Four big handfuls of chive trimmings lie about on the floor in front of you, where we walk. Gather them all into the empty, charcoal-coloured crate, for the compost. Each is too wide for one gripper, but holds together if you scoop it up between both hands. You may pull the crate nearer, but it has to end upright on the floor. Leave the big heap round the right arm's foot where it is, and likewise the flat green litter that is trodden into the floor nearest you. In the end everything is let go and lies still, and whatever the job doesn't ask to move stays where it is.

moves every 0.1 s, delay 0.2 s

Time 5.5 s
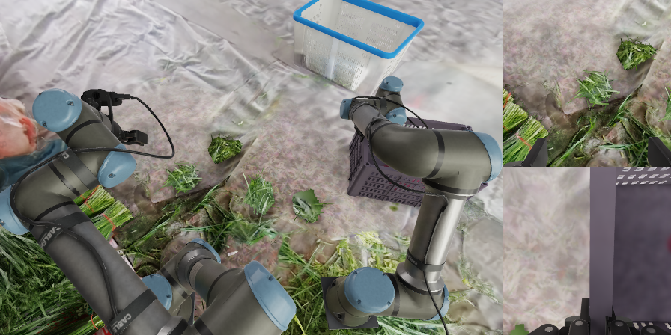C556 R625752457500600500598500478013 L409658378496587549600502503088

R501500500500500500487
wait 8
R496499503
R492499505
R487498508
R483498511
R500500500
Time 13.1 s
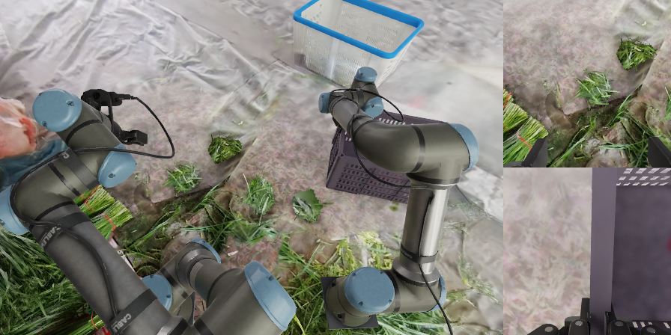C556 R601750468498600500597502476013 L409658378496587549600502503088

R486497507
R487496507500501501490
R489496506
R489496506
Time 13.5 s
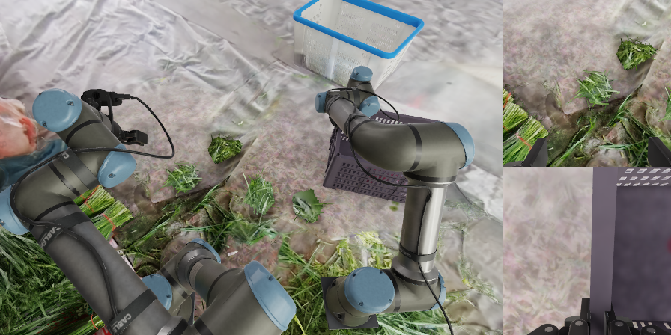C556 R597750470498600500597501475013 L409658378496587549600502503088

R488497505
R486496506
R486496506501499500490
R486496506
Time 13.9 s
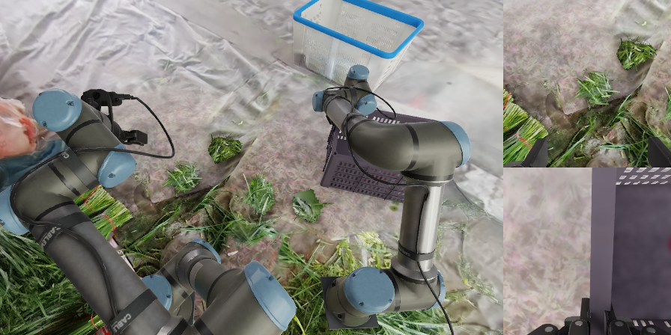C556 R594750471498600499597502475013 L409658378496587549600502503088

R486497506
R486497506
R486496506
R500500500
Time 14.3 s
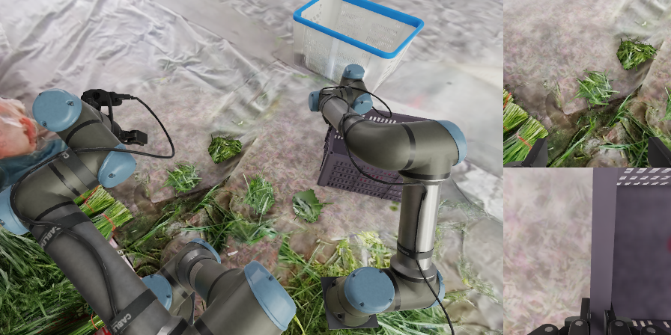C556 R591750472498600499597502475013 L409658378496587549600502503088

R500500500500500500490
R510501496
R508500497
R505500499
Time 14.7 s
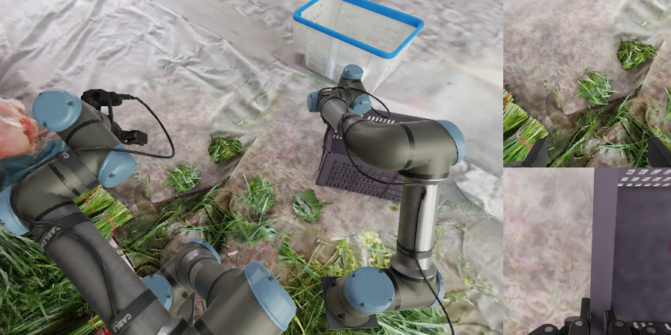C556 R590750472498600499597502476013 L409658378496587549600502503088

R503500500
R502500501
R501500501
R500500501
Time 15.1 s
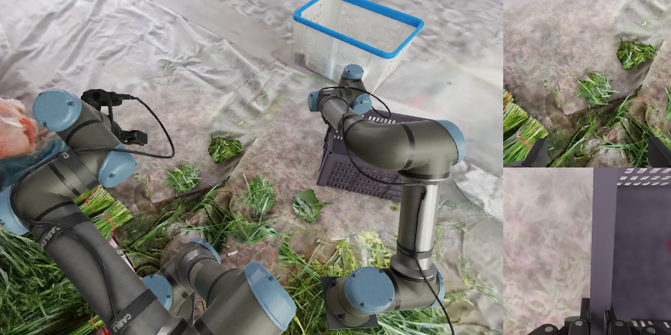C556 R590750472498600499597501475013 L409658378496587549600502503088

R499500500
R498500500
R498499499
R498498499
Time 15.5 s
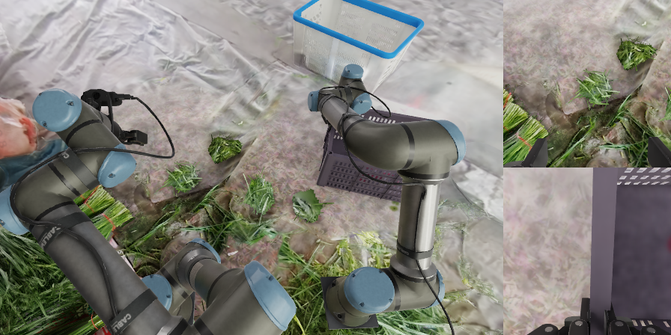C556 R590750472499600499597501475013 L409658378496587549600502503088

R499497499
R499497499
R499498499
R499498499
R499498499
R499498499500500500515
R499498499500500500515
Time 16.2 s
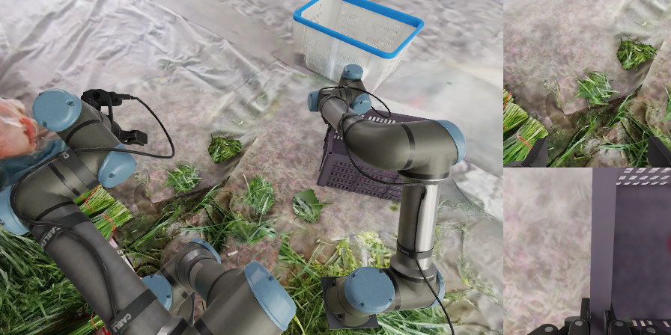C556 R590750471499600499597501475013 L409658378496587549600502503088

R499497499500500500515
R498497500500500500508
R499498500
hold
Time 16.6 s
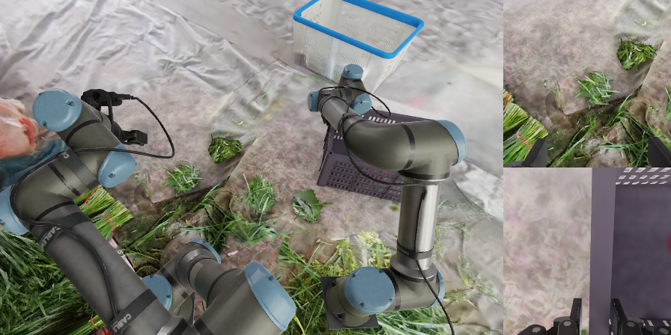C556 R590750471499600499597501475028 L409658378496587549600502503088

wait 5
R500503501
R500506500
R500508500
R500508499
R500508499
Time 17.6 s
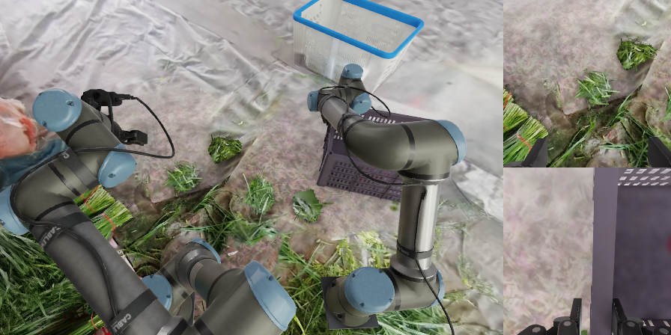C556 R590750472499600499597501475028 L409658378496587549600502503088

R500508499
R500509499500501499500
R500509499
R500508499
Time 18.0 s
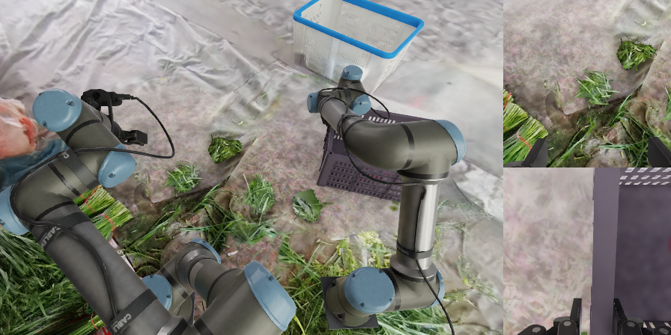C556 R590752472499600499597501475028 L409658378496587549600502503088

R500507499
R500507499
R500507499
R500506499
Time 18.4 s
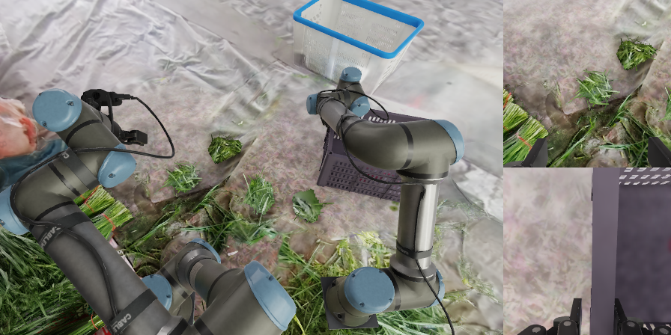C556 R590753472500600500597500474028 L409658378496587549600502503088

R500505499
R500506499
R500506499
R500506499
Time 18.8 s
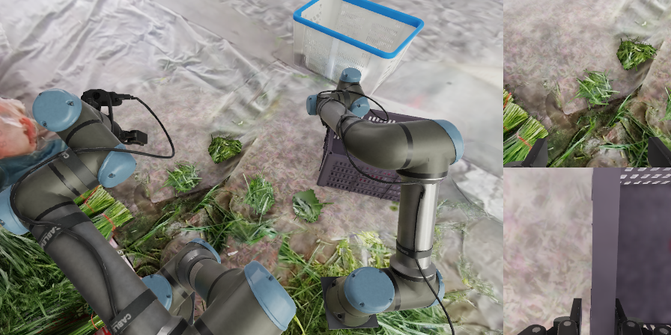C556 R590754472500600499597500474028 L409658378496587549600502503088

R500505499
R500506499
R500505499
R500505499
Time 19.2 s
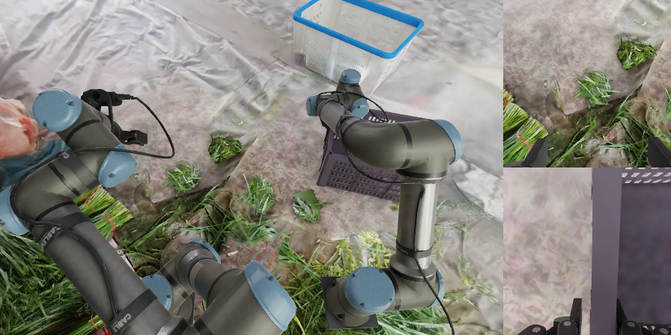C556 R590755471500600499597500474028 L409658378496587549600502503088

R500504500
R500504500500500500472
R500503500500500500472
R500502500500500500472
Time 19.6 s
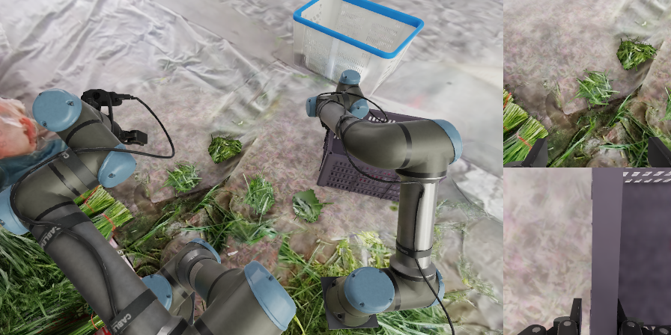C556 R590756471500600499597500474028 L409658378496587549600502503088

R499501499500500500487
R500501499500500500487
R500501499500500500487
hold
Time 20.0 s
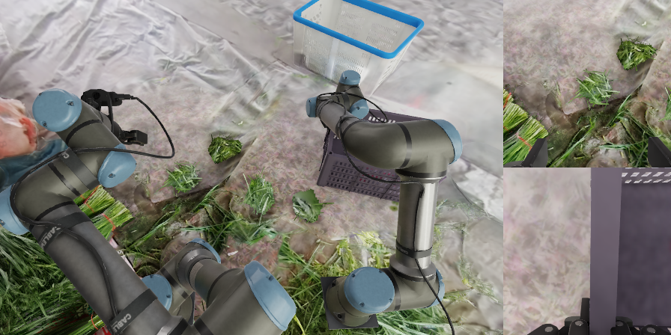C556 R590756471500600500597500474013 L409658378496587549600502503088

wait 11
R500498499
R500496499
R500493499500500501490
R500490500
R498488501501500502490
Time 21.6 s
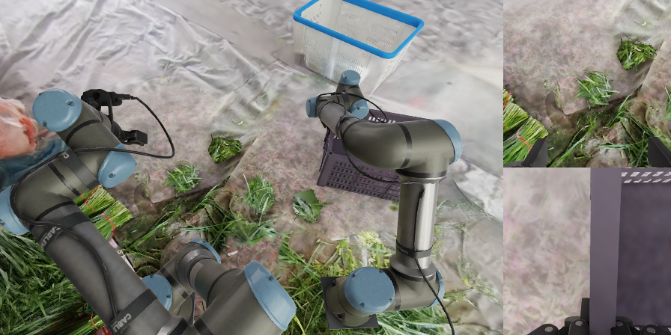C556 R590756471500600499597500474013 L409658378496587549600502503088

R497488503
R494488504
R493489505502500501490
R490491506
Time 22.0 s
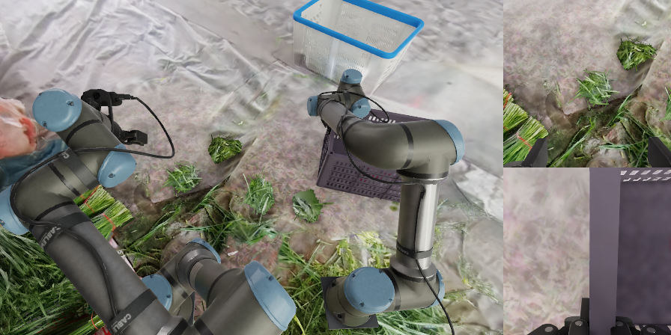C556 R590754471498600499597501474013 L409658378496587549600502503088

R489492507
R487493507
R487495506
R487497506
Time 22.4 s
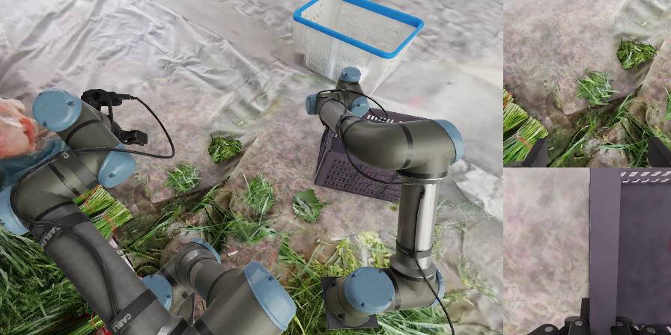C556 R587753472498600500597502474013 L409658378496587549600502503088

R487497506
R487497505
R500500500
R500500500500500500490
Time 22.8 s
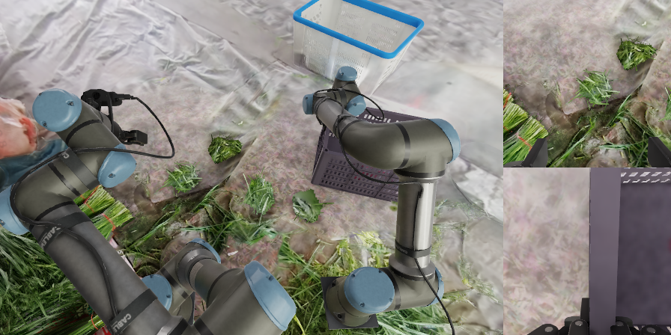C556 R585753472498600500597502474013 L409658378496587549600502503088

R503500499
R507497499
R508496499
R507497499
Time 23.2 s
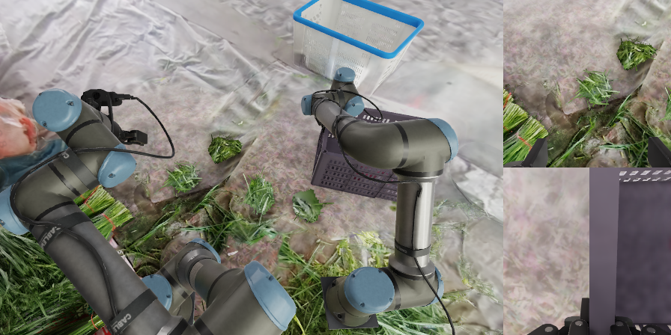C556 R584754472498600499597502474013 L409658378496587549600502503088

R504498500
R503498500
R503498500
R502496501
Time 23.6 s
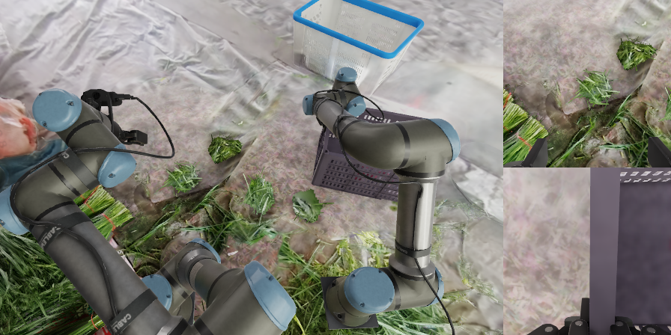C556 R585754472498600499597502474013 L409658378496587549600502503088

R500495501
R498494502
R495494504
R493493505
R491494506
R491495505
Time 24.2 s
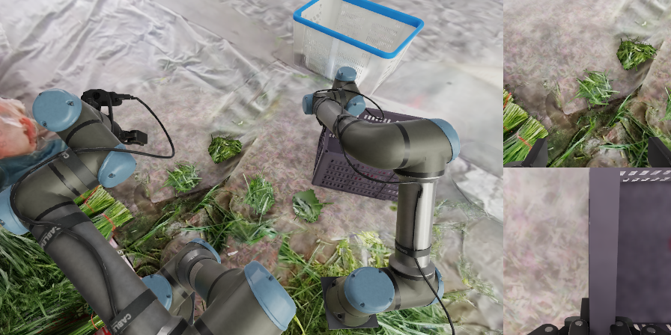C556 R584753473498600499597501474013 L409658378496587549600502503088

R490496505
R490495505
R490496505
R491495506
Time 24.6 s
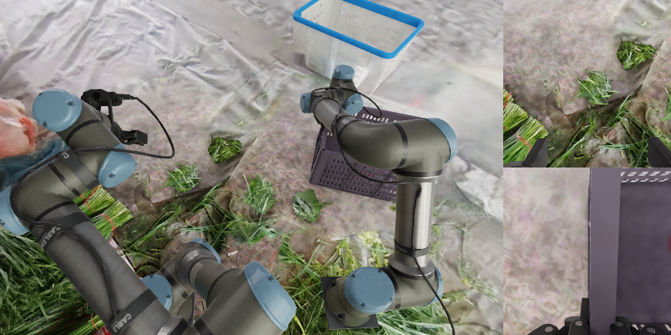C556 R582752473498600499597501474013 L409658378496587549600502503088

R490496505
R490496505
R490497505
R491497505
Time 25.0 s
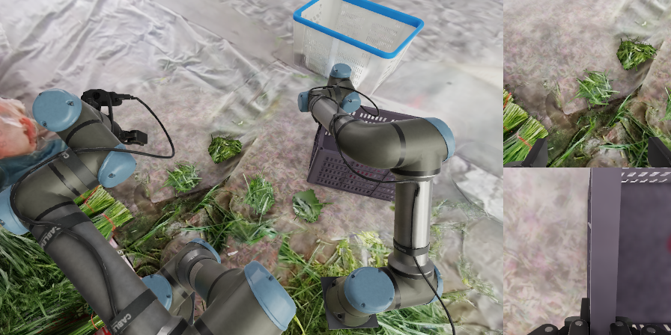C556 R579751474498600499597501474013 L409658378496587549600502503088

R491497505
R490497504
R490497505
R490497505
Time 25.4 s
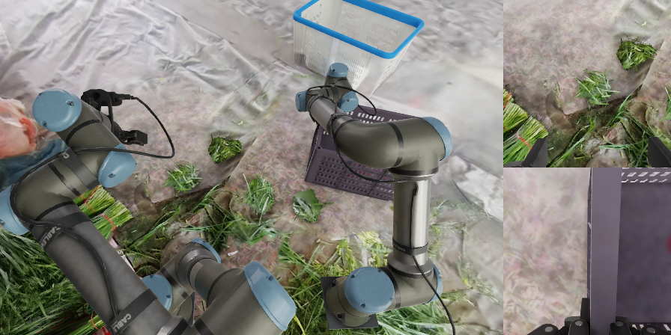C556 R577751475498600499597501474013 L409658378496587549600502503088

R491497505
R490497504
R490497504
R490497505
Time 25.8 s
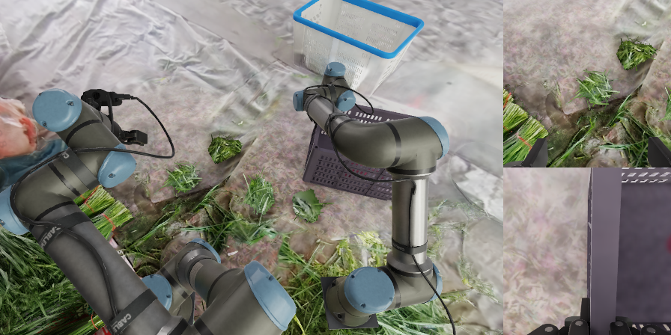C556 R574751476498600499597501474013 L409658378496587549600502503088

R490497505
R490497505
R490497504
R490497504
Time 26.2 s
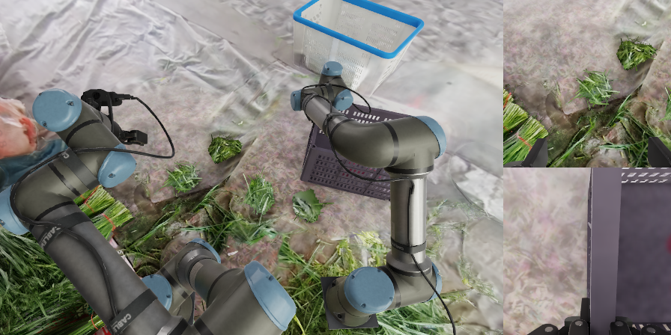C556 R571751477498600499597501474013 L409658378496587549600502503088

R490497504
R490497504
R500500500
R500500500500500500490
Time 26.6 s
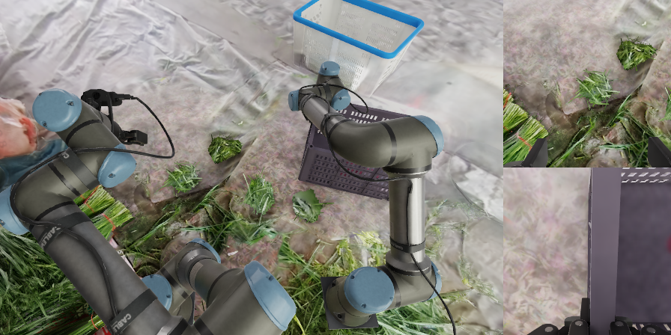C556 R569751477498600499597501474013 L409658378496587549600502503088

R508502497
R507498499
R505499499
R501498500
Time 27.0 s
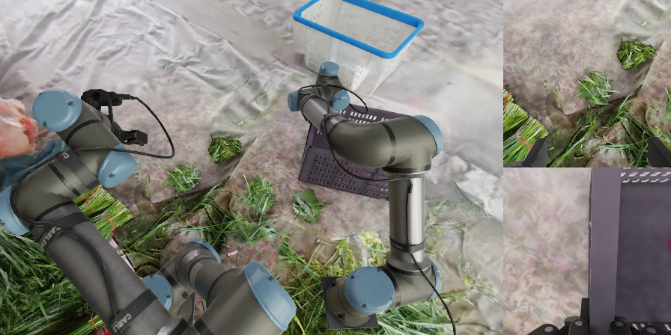C556 R569752477498600499597502475013 L409658378496587549600502503088

R500498501
R499498501
R499498501
R499498501
R499498501
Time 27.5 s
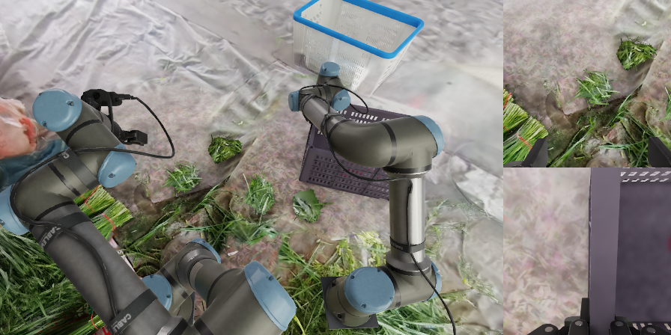C556 R570752477499600498597501474013 L409658378496587549600502503088

R497498502
R495499502
R493499504
R491499504
R491499505
R500500500
R500500500
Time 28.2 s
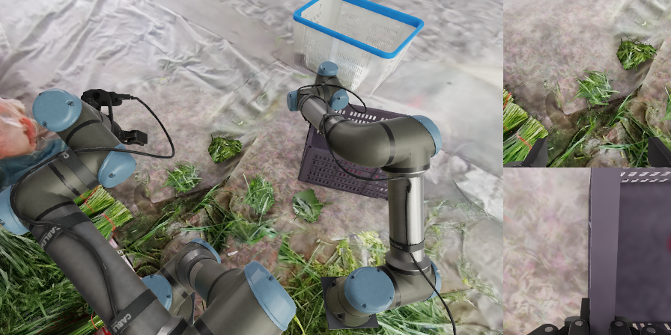C556 R568752477498600498597501474013 L409658378496587549600502503088

R507501496
R506499498
R505499498
R502499500
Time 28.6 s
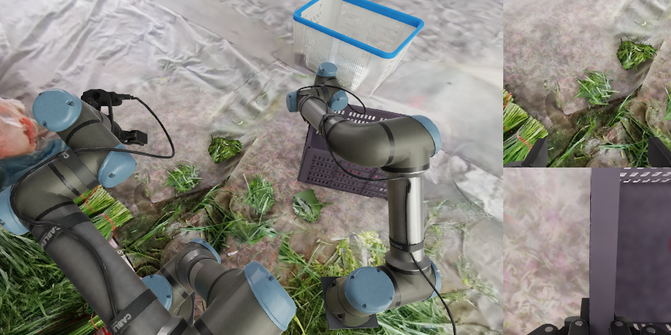C556 R568752477498600499597502475013 L409658378496587549600502503088

R500499500
R500499501
R500500501
R498499501
R496499502
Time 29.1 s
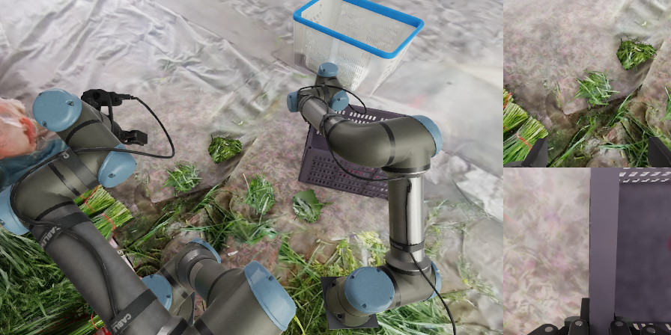C556 R568752477498600499597501474013 L409658378496587549600502503088

R493499503
R491499504
R491499504
R491499504
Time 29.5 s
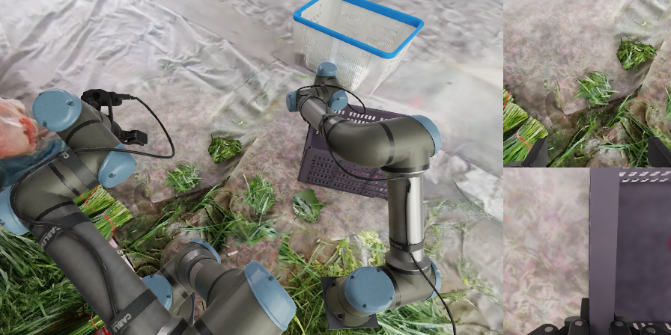C556 R567752478499600498597501474013 L409658378496587549600502503088

R491499504
R490499505
R491499505
R491498504
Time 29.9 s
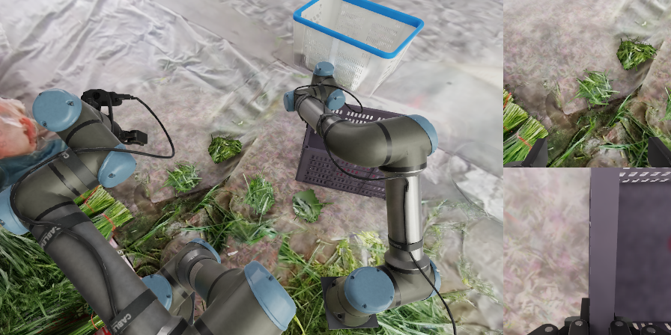C556 R564752479499600498597501474013 L409658378496587549600502503088

R491498503
R491498504
R490499504
R490499503
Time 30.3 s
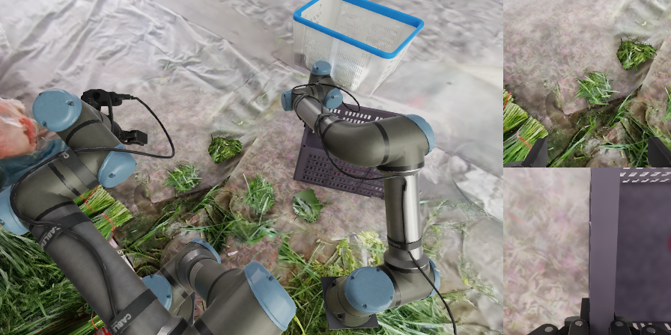C556 R561752480499600498597501474013 L409658378496587549600502503088

R490499502
R491499503
R491499503
R491499503
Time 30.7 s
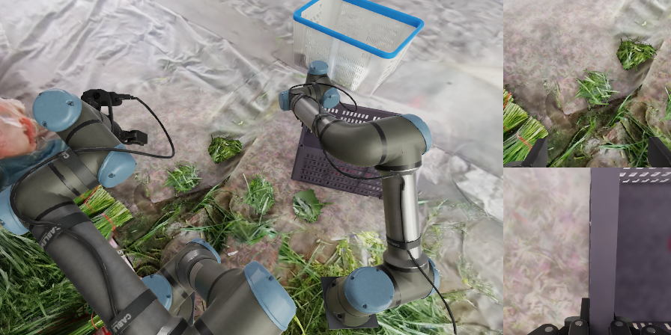C556 R559752480499600498597501474013 L409658378496587549600502503088

R490499502
R490499503
R490499502501499501490
R491499503
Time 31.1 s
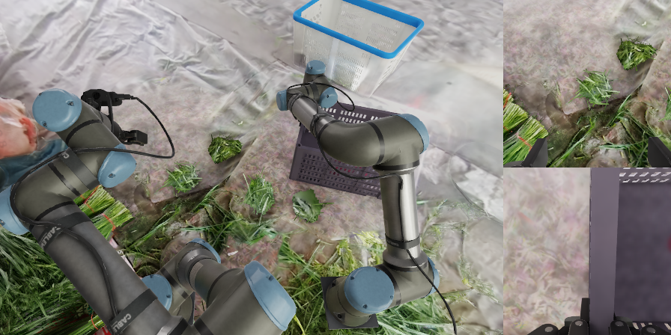C556 R556752481499600498597501474013 L409658378496587549600502503088

R490500502
R490498503
R490499502
R490499503
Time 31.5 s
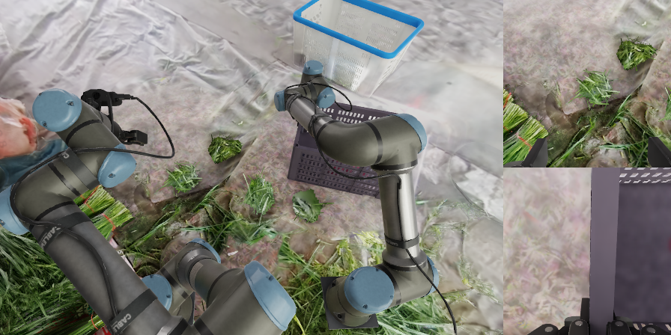C556 R553753481498600499597501475013 L409658378496587549600502503088

R490499502
R490499503
R490499502
R490499502500499500490
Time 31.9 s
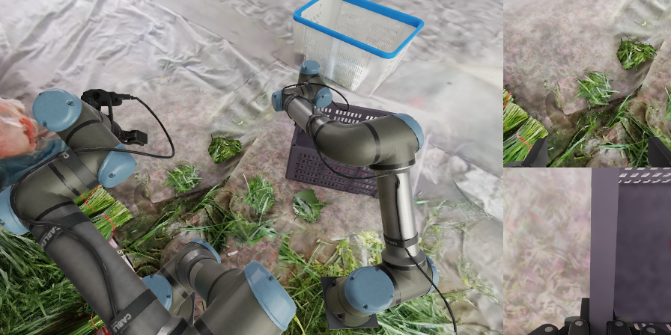C556 R551752482498600499597502475013 L409658378496587549600502503088

R490499502
R491499502
R491499502
R490499502
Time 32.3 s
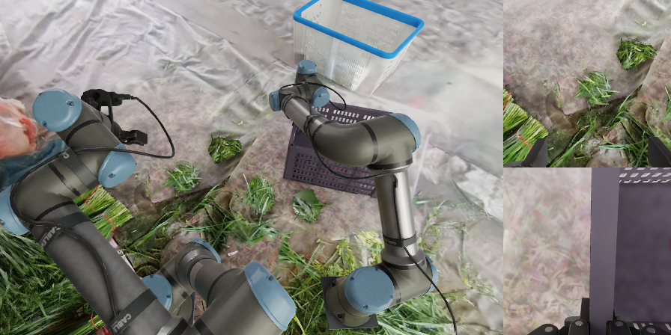C556 R548753482499600499597501476013 L409658378496587549600502503088

R490499502
R490499502501499501490
R491499502
R490499502
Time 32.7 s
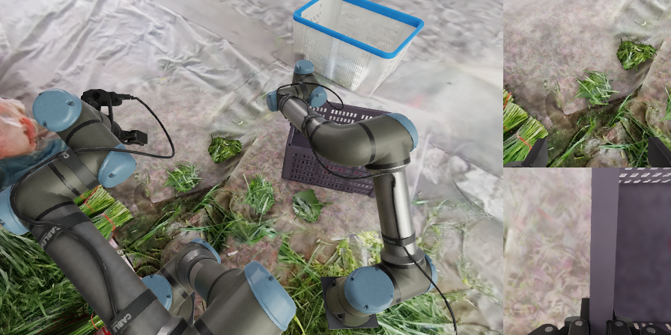C556 R545753482499600499597501476013 L409658378496587549600502503088

R490499501
R489499502500499500490
R490499502
R490499501
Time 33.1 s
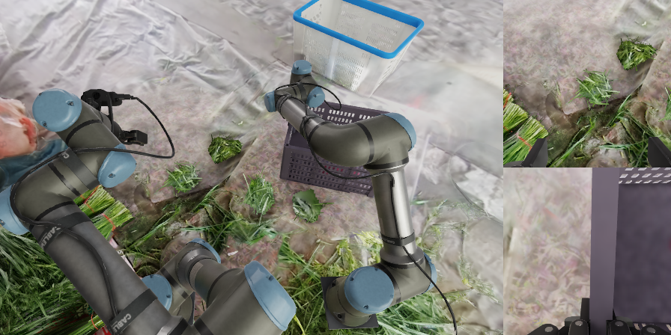C556 R543753482498600499597502476013 L409658378496587549600502503088

R491499501
R490499501
R490499502
R490499501501499501490
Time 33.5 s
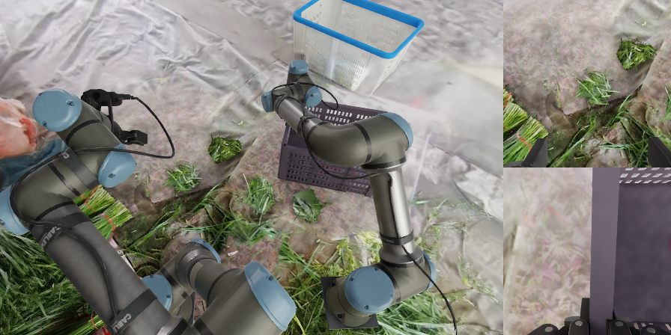C556 R540753483499600499597501477013 L409658378496587549600502503088

R491499502
R491499501
R491499501
R492499501
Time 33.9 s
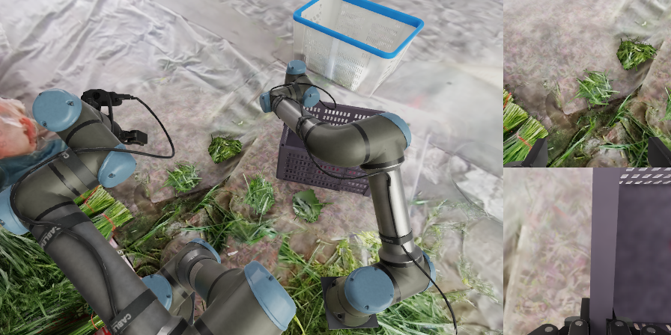C556 R537753483498600499597502478013 L409658378496587549600502503088

R493499501500499500490
R492499501
R493499501
R493499501
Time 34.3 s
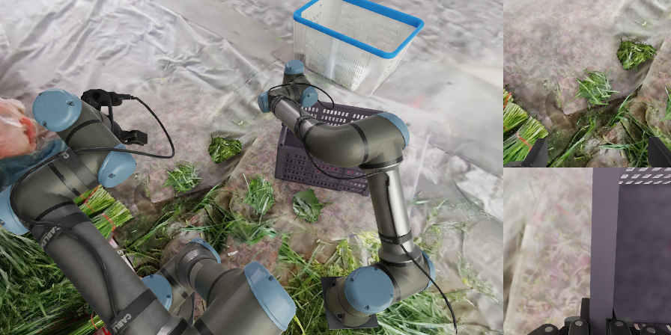C556 R535753483498600499598501478013 L409658378496587549600502503088

R494499501
R494500501
R494500501
R494500500
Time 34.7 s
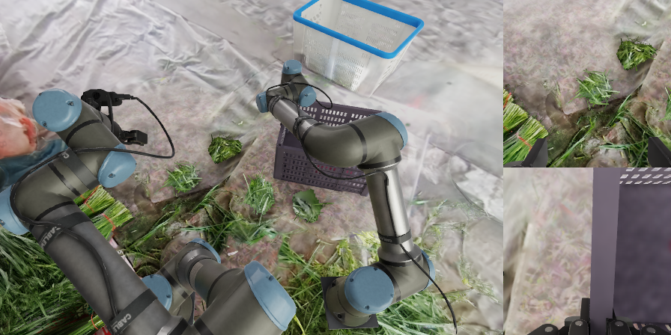C556 R534753483499600499598501478013 L409658378496587549600502503088

R494500500
R494500500
R494500500
R494500500
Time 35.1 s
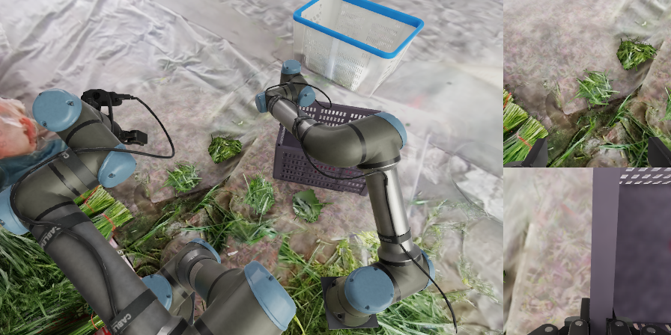C556 R533753483499600499598501478013 L409658378496587549600502503088

R494500501
R494500501500499501490
R494500500
R494500500
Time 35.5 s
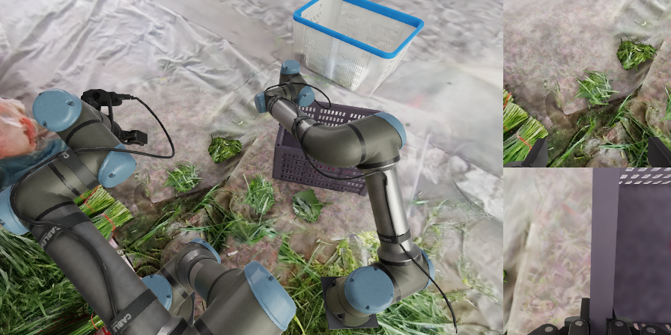C556 R532753483499600499598501478013 L409658378496587549600502503088

R494500500
R494500500
R495500500
R496500500
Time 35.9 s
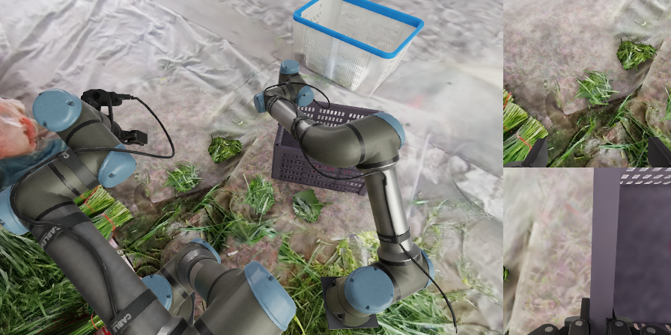C556 R531753483498600499598501479013 L409658378496587549600502503088

R496500500
R497500500
R497500500
R497500500
R497500500
R497500500
R497500500500499500514
R497500500500499500513
R497500500500499500513
R499502499500500500506
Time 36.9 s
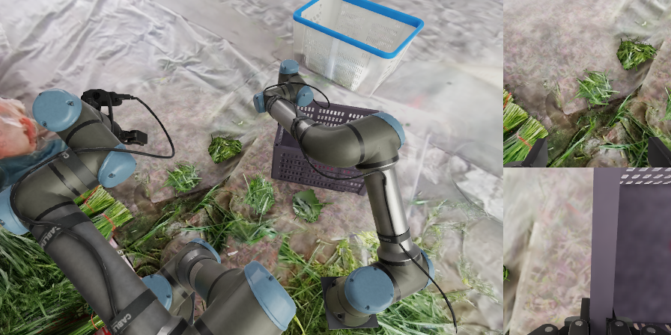C556 R531752483498600499598501480020 L409658378496587549600502503088

hold
R501502499
hold
hold
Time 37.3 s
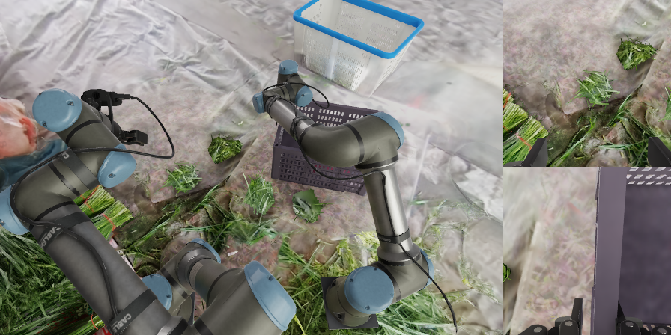C556 R530753483498600499598502480027 L409658378496587549600502503088

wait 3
R500501500500500500509
R501502500500500500509
R500499500500500500526
R500497500500500500518
R500487500500500500535
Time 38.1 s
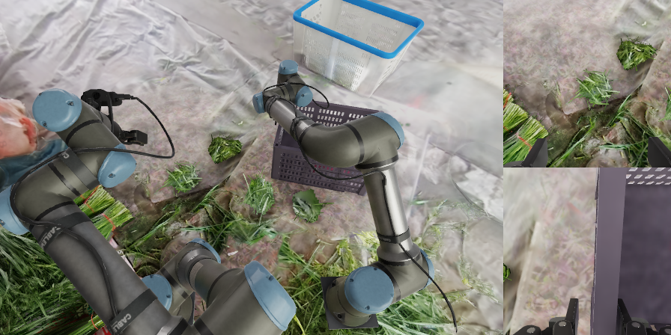C556 R530753483498600499598502480036 L409658378496587549600502503088

R500478501500500500522
R498464500500500501535
R496457499500500501522
R490450495501500501517
